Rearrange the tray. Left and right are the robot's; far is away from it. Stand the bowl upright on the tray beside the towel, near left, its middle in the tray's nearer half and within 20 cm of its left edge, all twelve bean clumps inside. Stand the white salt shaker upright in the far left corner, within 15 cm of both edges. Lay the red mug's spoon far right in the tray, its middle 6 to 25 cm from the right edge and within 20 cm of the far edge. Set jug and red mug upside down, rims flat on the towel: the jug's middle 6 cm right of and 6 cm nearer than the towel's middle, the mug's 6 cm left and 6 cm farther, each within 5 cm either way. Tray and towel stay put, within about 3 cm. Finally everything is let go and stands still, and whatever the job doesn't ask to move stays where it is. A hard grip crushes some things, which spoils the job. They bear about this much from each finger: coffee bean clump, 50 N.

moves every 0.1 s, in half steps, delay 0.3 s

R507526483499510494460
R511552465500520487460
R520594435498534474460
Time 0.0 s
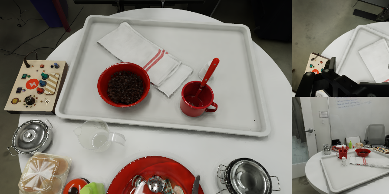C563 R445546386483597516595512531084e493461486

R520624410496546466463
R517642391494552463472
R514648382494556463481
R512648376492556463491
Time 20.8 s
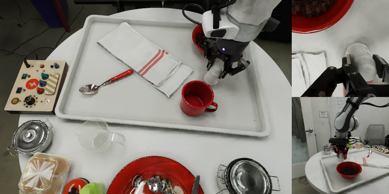C563 R558622329501600498563498422037e522496424

R572552421504558503490
R542566442504538503490
R517556464504522503490
R505538479504514500490
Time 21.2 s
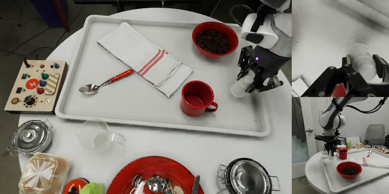C563 R575623316501600499528498404037e531509419

R500510487504510500490
R500502496504508500490
R497502499504508500490
R496502502504506500490
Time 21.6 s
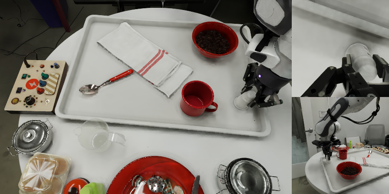C563 R578631312500600498522498402038e534521416

R495502503504506500537
R495502503504506500537
R496500505504506500537
R496496502504504498530
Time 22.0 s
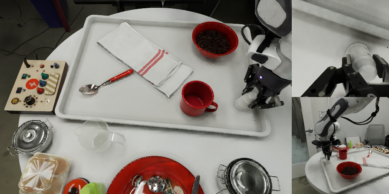C563 R578631312500600498521498402038e534523415

R497458499502502499522
R499420498502500499513
R479382491500516504505
R458356488498532510500
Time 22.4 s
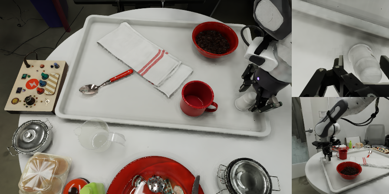C563 R577633312499600500519500402069e534523415

R415378477500560521468
R382414470502584530468
R384456469504584529468
R400488465503574528476
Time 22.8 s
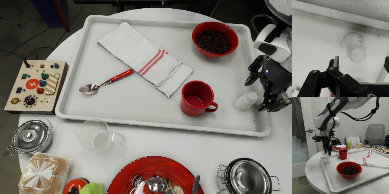C563 R572617308496600500504501400074e532521415

R436516468500550518485
R462532470498532513494
R483526477497516506500
R495512482495508503500e490550489
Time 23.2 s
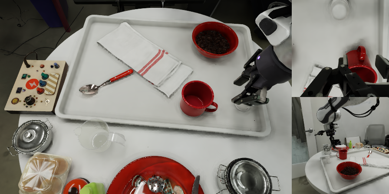C563 R555610306483598509465503406042e530525413

R501498484496504500500e493524495
R497488486e495508498
R495484487e495502498
R493486486e495496498
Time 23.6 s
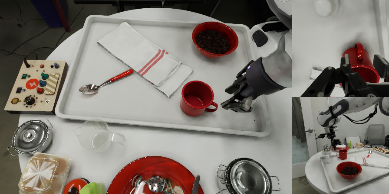C563 R554615305481598511459502409042e528536411

R493492490e497492499
R494496494e501490502
Re504488503
Re506486503
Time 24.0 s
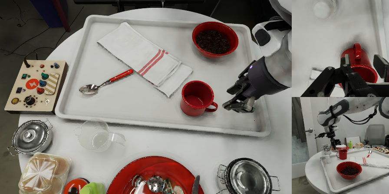C563 R554613303481598510458501409042e527538410

R503502501e507482505
R501502502e507480505
Re507478505
Re506476503
